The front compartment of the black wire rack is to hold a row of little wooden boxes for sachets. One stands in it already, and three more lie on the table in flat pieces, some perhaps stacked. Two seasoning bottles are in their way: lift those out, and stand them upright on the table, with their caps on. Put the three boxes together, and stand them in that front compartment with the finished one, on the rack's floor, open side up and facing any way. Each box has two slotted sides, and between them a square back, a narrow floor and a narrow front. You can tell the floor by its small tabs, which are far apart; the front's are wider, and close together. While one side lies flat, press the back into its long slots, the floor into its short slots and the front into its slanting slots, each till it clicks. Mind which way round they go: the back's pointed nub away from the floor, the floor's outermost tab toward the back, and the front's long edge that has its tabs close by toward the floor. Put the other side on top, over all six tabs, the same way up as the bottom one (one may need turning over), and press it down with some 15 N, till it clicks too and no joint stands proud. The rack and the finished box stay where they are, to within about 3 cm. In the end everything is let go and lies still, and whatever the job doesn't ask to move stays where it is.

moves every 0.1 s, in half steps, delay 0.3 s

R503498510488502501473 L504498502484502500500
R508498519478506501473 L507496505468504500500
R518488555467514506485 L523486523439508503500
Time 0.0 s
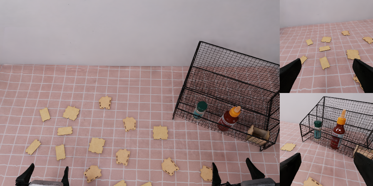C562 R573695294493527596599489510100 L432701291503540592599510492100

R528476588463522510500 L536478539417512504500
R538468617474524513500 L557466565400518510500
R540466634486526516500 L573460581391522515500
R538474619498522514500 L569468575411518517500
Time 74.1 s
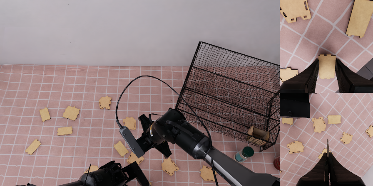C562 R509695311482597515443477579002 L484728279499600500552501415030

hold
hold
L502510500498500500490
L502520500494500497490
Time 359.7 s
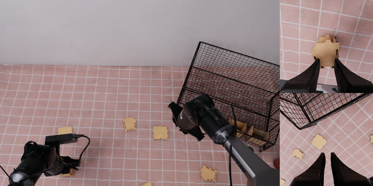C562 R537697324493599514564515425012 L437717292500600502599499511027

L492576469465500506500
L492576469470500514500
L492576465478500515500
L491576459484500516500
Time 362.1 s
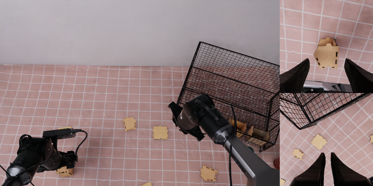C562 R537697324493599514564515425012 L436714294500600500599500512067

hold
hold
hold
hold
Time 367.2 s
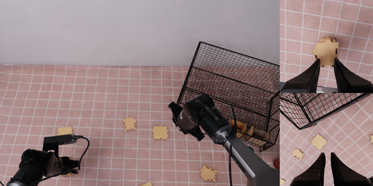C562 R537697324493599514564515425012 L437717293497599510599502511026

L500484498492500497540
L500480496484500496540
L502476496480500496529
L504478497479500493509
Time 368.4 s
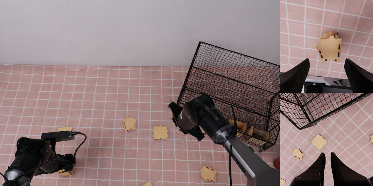C562 R537697324493599514564515425012 L435712291499600497599502511068

L505492507
L505492507
L503494504
L502496502
hold
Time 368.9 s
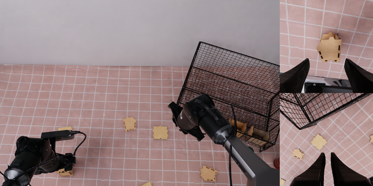C562 R537697324493599514564515425012 L435712292499600498599501511068

hold
hold
hold
L500504498502500500460
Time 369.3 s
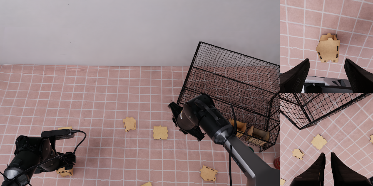C562 R537697324493599514564515425012 L435711293500600498599500511068

L502510498502500500460
L502518496504500500466
L505526493504500500485
L504524497504500500495
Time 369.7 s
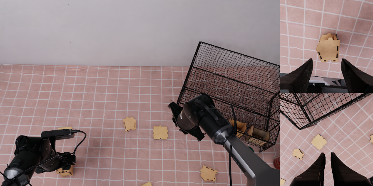C562 R537697324493599514564515425012 L435712292500600497599500511034

L504520498
L504514500
L504512500
L502514500
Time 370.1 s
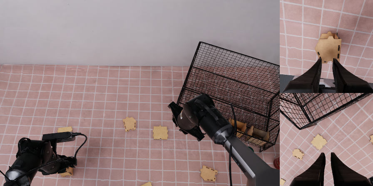C562 R537697324493599514564515425012 L435715291500600498599501511020

L502514500
L502516498
L502516498
L501522494
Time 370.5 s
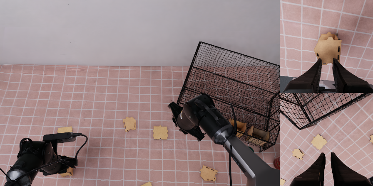C562 R537697324493599514564515425012 L436716291500600498599501511020

L499526490498500500500
L496540485494500501500
L492558479492500503500
L491564475492500503500
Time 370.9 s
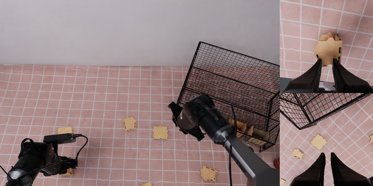C562 R537697324493599514564515425012 L436717291500600498599501511020

L487574470489500505500
L488574464491500505500
L489576456491500507500
L490574452493500505500
L488574450492500503500
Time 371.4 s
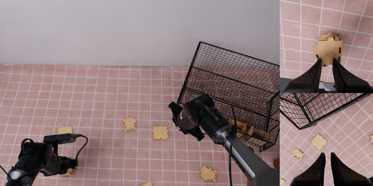C562 R537697324493599514564515425012 L436717291500600499599501511020

L490574452488498499500
L490574452486498496500
L489574460482498496500
L489574471480498496500
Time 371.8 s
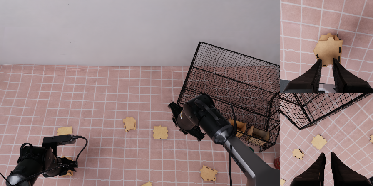C562 R537697324493599514564515425012 L436717291500600503599500511020

L490574481478498497500
L489576491478498501500
L490576479483498506500
L490576467491500511500
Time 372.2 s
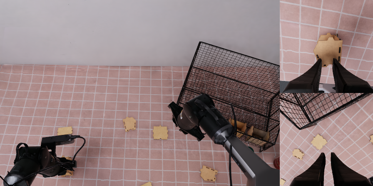C562 R537697324493599514564515425012 L435717291504600501599496511020

L489574458494500515500
L490574450496500518500
L490574450492500517500
L488574450488500517500
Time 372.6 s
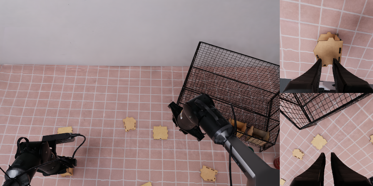C562 R537697324493599514564515425012 L435717291502600499599498512020

L488574450484500512500
L488574450483500506500
L488574452484500496500
L488574452485500488500
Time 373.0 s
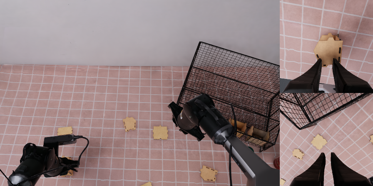C562 R537697324493599514564515425012 L436717291496600503599504512020

L488574462483500488500
L489574473481500492500
L492564485480500498500
L494554499482502502500
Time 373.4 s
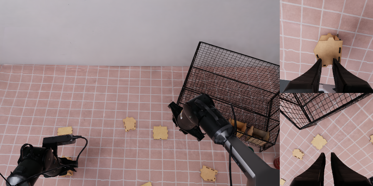C562 R537697324493599514564515425012 L436717291502600503599498512020

L498518502493502505500
L503482504507502509500
L501476512509502509500
L498476514505502507500
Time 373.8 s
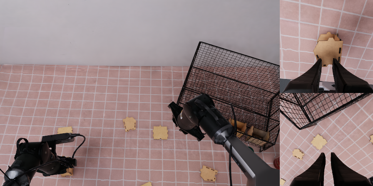C562 R537697324493599514564515425012 L435717291504600497599497512020

L495480522505502505540
L493488523504502502540
L492496515502500502534
L495500507502502502515
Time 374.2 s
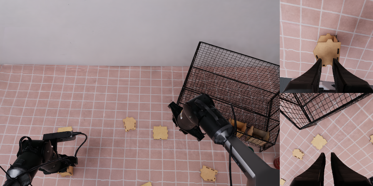C562 R537697324493599514564515425012 L436715293501600499599499512033

L496500502502502502505
L496500502
L496500502
L496500502
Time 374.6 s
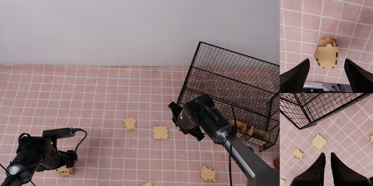C562 R537697324493599514564515425012 L436714295501600500599499512067

L496500502
hold
hold
hold
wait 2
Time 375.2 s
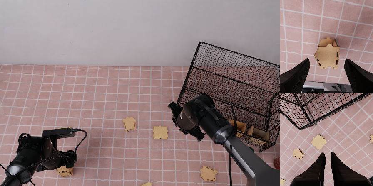C562 R537697324493599514564515425012 L435714295500600500599500511067

L500500498500500500466
L502502498500500500466
L504504500500500500479
L504506500
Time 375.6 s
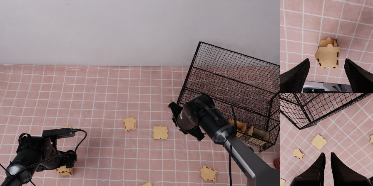C562 R537697324493599514564515425012 L435714295500600500599500511055

L504508502
L504508502
L503510504
L504510502
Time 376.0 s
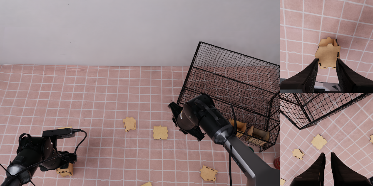C562 R537697324493599514564515425012 L435715295500600500599500511034

L504512502
L504514502
L504516500
L504516498496498500500
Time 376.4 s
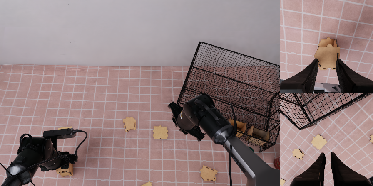C562 R537697324493599514564515425012 L435716295500600500599500510034

L502514496
L503512494496498500500
L502510496
L502510496
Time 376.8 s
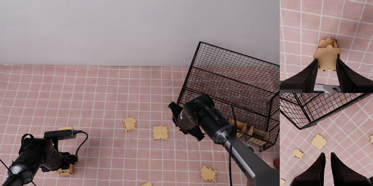C562 R537697324493599514564515425012 L436717294500600499599500510034

L502510496
L502510496
L502510496
L502508496
L502508496
L502508496
L502508496
L502508496
L502508496
L502508496
L502508496
L499522494494498501500
L497536490492498501500
L492556485490498503500
L488574482487496505500
L486574486485496508500
L486578486481496510500
L483578488478496513500
L483578490480498514500
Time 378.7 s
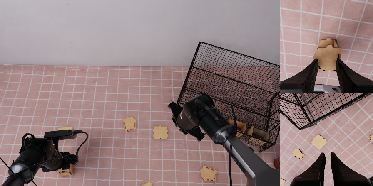C562 R537697324493599514564515425012 L436717295499600499599501511034

L483578490482498512500
L483578490487498508500
L481578490489498507500
L481578490491498507500
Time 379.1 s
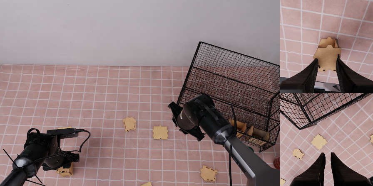C562 R537697324493599514564515425012 L436717295496600493599505511034

L485578494496498502500
L486578498500498498500
L491576507509498491500
L496576518518498486500
L496576520518498486500
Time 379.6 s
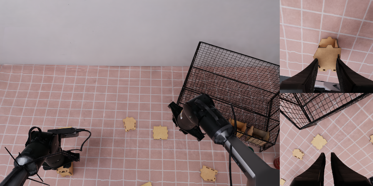C562 R537697324493599514564515425012 L436717295496600493599505511034

L495574524517498490500
L497574522513498494500
L497576522510498497500
L497576522508498501500
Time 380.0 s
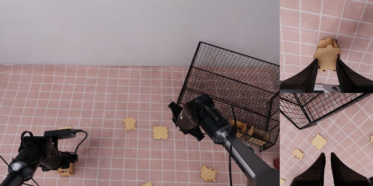C562 R537697324493599514564515425012 L435717295503600498599497511034

L498576520506498501500
L493576511501498508500
L490576503496498514500
L486576498494498519500
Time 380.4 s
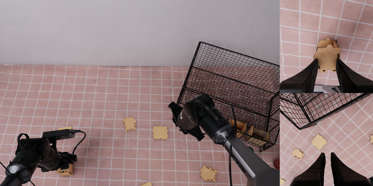C562 R537697324493599514564515425012 L435717295504600500599496511034

L483576492489500521500
L483576492490500517500
L483576492490500513500
L485576494495500505500
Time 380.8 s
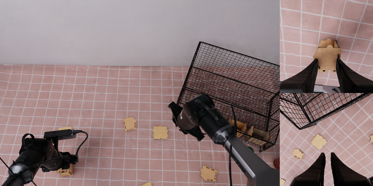C562 R537697324493599514564515425012 L436717295498600500599502511034

L486576496498498500500
L492576503507498493500
L495574511516498486500
L496574514518498486500
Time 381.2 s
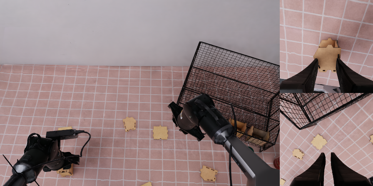C562 R537697324493599514564515425012 L436717295495600499599505511034

L496572516515500490500
L496574516511498495500
L496574516506498499500
L497574512504500502500
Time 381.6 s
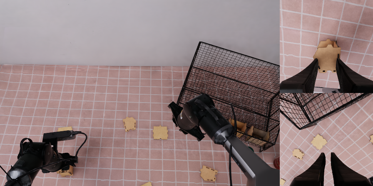C562 R537697324493599514564515425012 L435717295502600506599497512034

L495576509502500504500
L495566507497500508500
L495556505495500509500
L499518506491500505500
